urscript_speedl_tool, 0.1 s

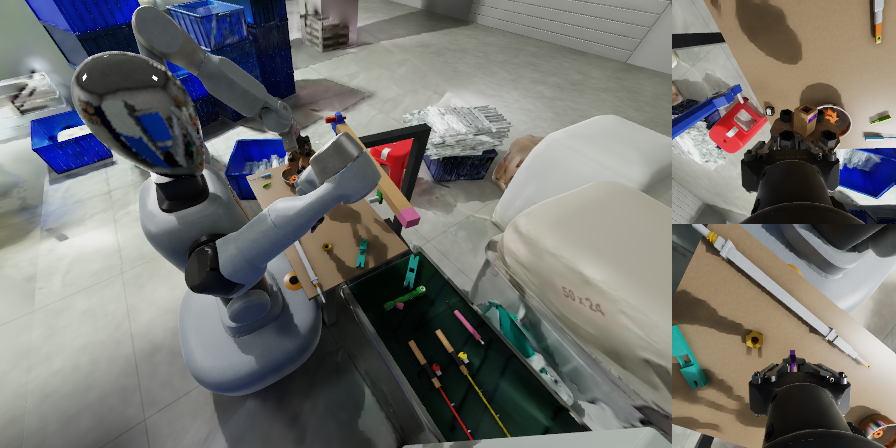R -94 837 692, -4 97 22, -89 -13 44, 10. L -125 683 991, 23 83 50, -94 32 -9, 29. Camera 1304, 0 76 65, 100 0 0

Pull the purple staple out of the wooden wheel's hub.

speedl(in_tool([-0.010, -0.009, 0.022, 0.06, -0.01, -0.14]), a=5) # right
rq_move(255) # right
speedl(in_tool([0.000, 0.000, 0.000, 0.00, 0.00, 0.00]), a=5) # left
rq_move(255) # left
